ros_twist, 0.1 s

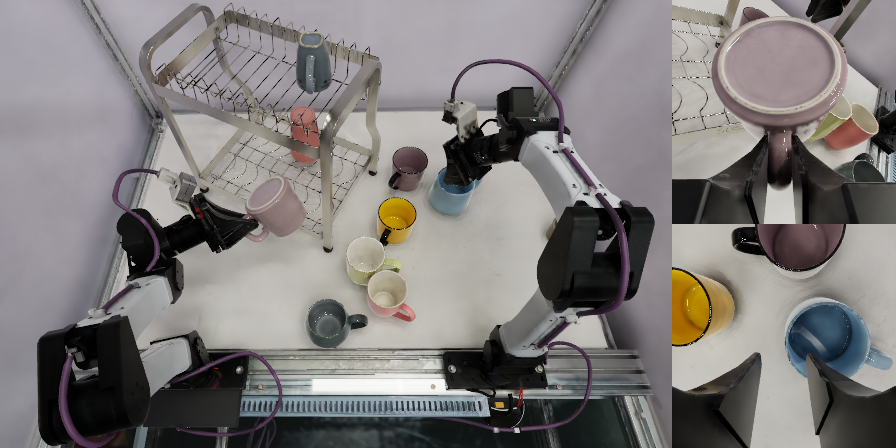R 398 -246 156, 43 49 -76, 69 -72 -7, 39. L 259 190 193, 51 -86 1, -77 -46 45, 16. Camera -126 2 848, 50 2 -87, 0 -100 -2

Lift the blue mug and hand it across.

right_twist: {linear: {x: 0.005, y: 0.000, z: 0.002}, angular: {x: 0.00, y: 0.00, z: 0.00}}
right_gripper: {position: 0.040}
left_twist: {linear: {x: 0.000, y: 0.000, z: 0.000}, angular: {x: -0.02, y: -0.02, z: 0.00}}
left_gripper: {position: 0.000}
